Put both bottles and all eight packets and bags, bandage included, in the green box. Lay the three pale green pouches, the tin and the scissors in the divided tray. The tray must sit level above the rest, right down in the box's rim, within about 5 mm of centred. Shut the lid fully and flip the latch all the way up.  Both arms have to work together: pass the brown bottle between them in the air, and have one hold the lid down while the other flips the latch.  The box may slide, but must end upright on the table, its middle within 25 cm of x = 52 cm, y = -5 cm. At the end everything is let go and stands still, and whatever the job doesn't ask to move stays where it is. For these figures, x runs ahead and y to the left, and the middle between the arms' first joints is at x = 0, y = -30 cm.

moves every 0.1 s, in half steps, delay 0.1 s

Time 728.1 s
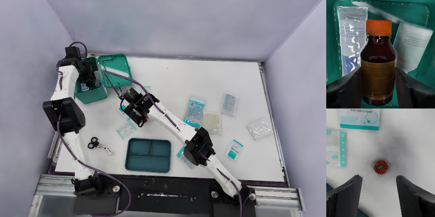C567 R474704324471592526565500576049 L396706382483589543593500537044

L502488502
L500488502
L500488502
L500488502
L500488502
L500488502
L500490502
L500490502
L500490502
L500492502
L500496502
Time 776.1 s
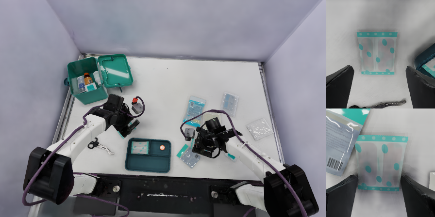C567 R552714288464593508525502597062 L456704312528593524565500424077

R504504500
R504504500
R504504500
R504504500
R504504500
R504504500
R504504500
R504504500
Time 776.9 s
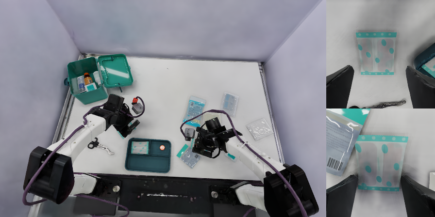C567 R552714288464593508525502597062 L456705312528593523565499424077

R504504500
R504504500
R504504500 L498516504
R504504500 L496532508
R504504500 L496542506
R504504500 L494548502
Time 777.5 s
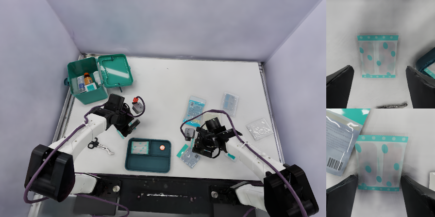C567 R552714288464593508525502597062 L456706314528593524565500424077

R504504500 L496542496
R504504500 L496534496
R502504500 L496528496
R504504500 L496524494
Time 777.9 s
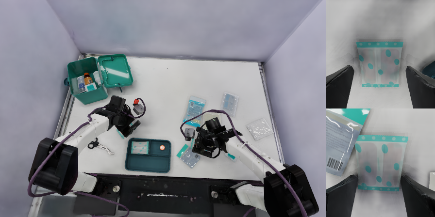C567 R552714288464593508525502597062 L456712314528593524565500424077

R504504500 L496522492
R504504500 L495522490
R504504500 L495518490496500500495
R504504500 L495514488496500502495
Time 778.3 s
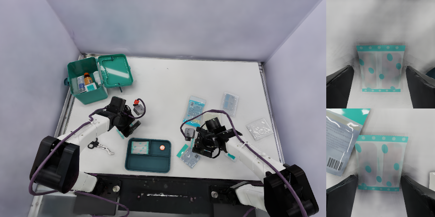C567 R552714288464593508525502597062 L456714315528593524565500424076

R504504500 L495512488496500502491
R504504500 L495508490498500500491
R504504500 L495508490498500500491
R504504500 L495508490498500500491
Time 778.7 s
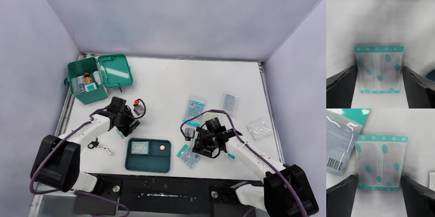C567 R552714288464593508525502597062 L456714314528593524565500424065

R504504500 L496504492498500500491
R502504500 L496504492498500502491
R504504500 L496504492498500502495
R504504500 L496504492498500502495
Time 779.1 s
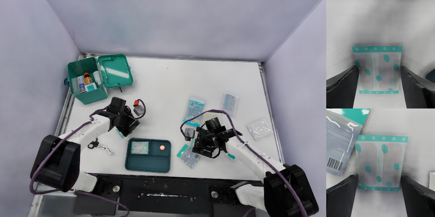C567 R552714288464593508525502597062 L456715314529593524565499424062

R504504500 L496504492498500502495
R504504500 L496504492498500502506
R504504500 L496504492
R504504500 L496504492
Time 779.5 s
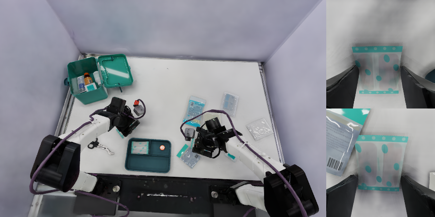C567 R552714288464593508525502597062 L456715314529593524565499424061

R504504500 L496504492
R504504500 L496504492
R504504500 L496504492
R504504500 L496504492
R504504500 L497464490498502502490
R504504500 L499424488
R504504500 L507368482498506502490
R504504500 L515318487502508500490
R504504500 L532322468504528500490
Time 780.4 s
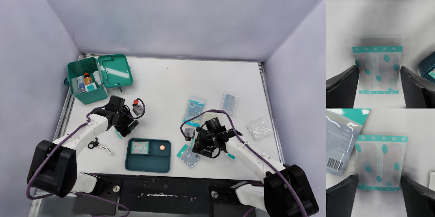C567 R552714288464593508525502597062 L456706313528593522564499423061

R504504500 L544356433498548500490
R504504500 L556420397490572505490
R504504500 L562458386488586505490
R504504500 L564486392492592502490
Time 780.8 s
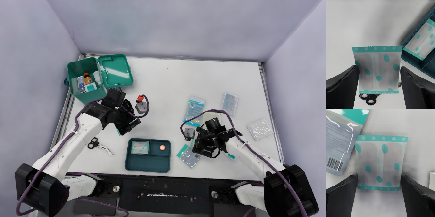C567 R552714288464593508525502597062 L463686307533592519545502411060

R504504500 L566496402496592498490
R504504500 L557528417498572496490
R504504500 L550558423498552498490
R504504500 L537568442498534498490
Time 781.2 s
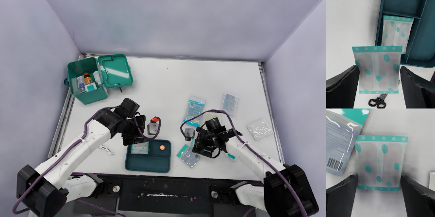C567 R552714288464593508525502597062 L473689294536593501506498400060

R502504500 L534556466504522494490
R504504500 L532536494507512490490
R504504500 L524532503506506492490
R504504500 L520524505504504492490
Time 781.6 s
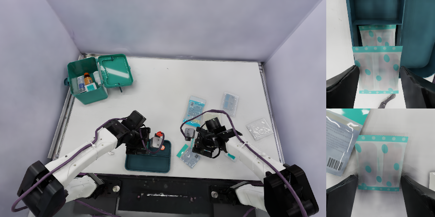C567 R552714288464593508525502597062 L475699287535594495495497400060

R504504500 L518524503502504494490
R504504500 L516522499
R504504500 L514520499
R504504500 L514516497
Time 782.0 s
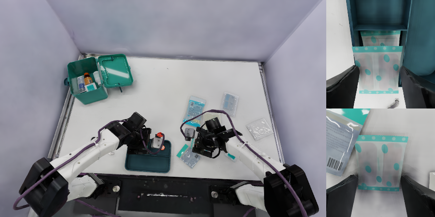C567 R552714288464593508525502597062 L476704288536593497494499400060

R504504500 L512514497
R504504500 L512508495
R504504500 L512504495
R504504500 L510500495
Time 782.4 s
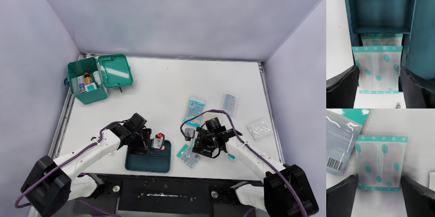C567 R552714288464593508525502597062 L476706288537593497494499400060

R504504500 L510498493
R504504500 L510498491
R504504500 L508500492
R504504500 L508500494
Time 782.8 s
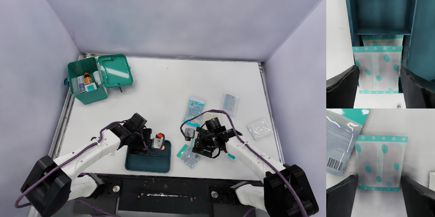C567 R552714288464593508525502597062 L477706288538593497494499400060

R504504500 L506498496
R504504500 L504498498
R504504500
R504504500
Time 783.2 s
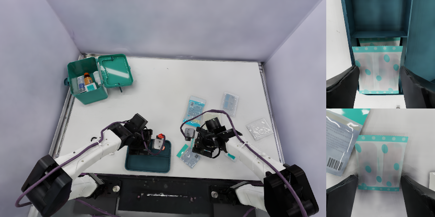C567 R552714288464593508525502597062 L477706287538592496493498400060

R504504500
R504504500
R504504500
R504504500
R504504500
R504504500
R504504500
R504504500
R504504500
R504504500
R504504500
R504504500
R504504500
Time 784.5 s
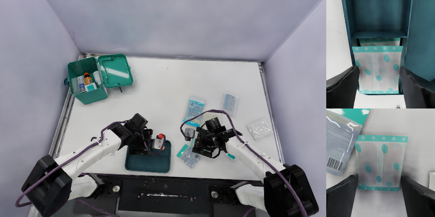C567 R552714288464593508525502597062 L477706287538592496492498400060

R504504500
R504504500500500498490 L500500500502500500514
R504504500 L500500500502500500511
R504504500 L500500500502500500509
R504504500
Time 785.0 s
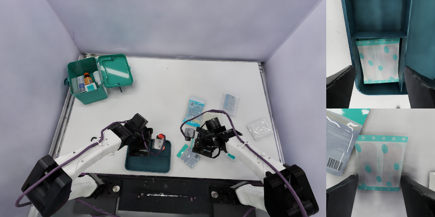C567 R552714288464593508525501597061 L477706287538592496492498400071

R504504500
R502504500
R502504500
R502504500
R504504500 L492466506500496500500
R502504500 L485432513
R502464500 L450402541500474498484
R502424500 L418390567500454496484
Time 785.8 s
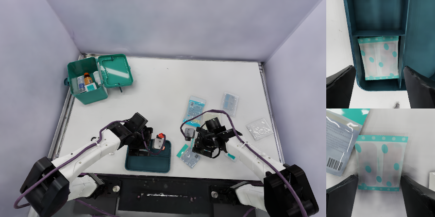C567 R552714288464593508525501597061 L477701288539592497493499400069

R498370500 L382404577496440496476
R488322505 L372420573490438497486
R444322497502494502490 L378440567490434493490
R411350477494490500490 L386452567491428488500
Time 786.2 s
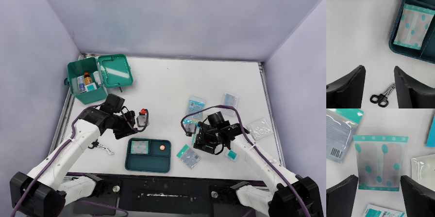C567 R551698292464593513526497596061 L461685304540591514526504403043

R369412457486484497490 L386468573491422486500
R349454459484484495490 L386476581491418486500
R342482469486488495490 L385478591495414484500
R337488479492490496490 L385478593497412484500
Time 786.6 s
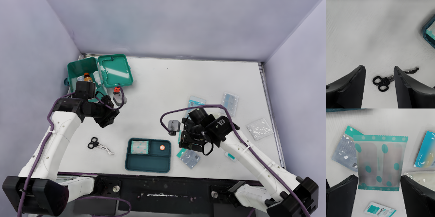C567 R530685290464593507514498599061 L441679316535589529562502421042

R331482490498490500490 L389478593503412486500
R327480494500490502490 L389476597507410490500
R331496496500490504490 L389478597510408493500
R341514493500492502490 L385478599512406495500
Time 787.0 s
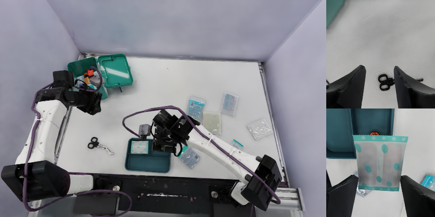C567 R503687288465594501505500600061 L425675329525587542589497454042

R371536489 L383480597512402495500
R391544492500496502490 L381484595512400495500
R418534495 L383488591512416497500
R428520502502498508490 L385492587510432499500
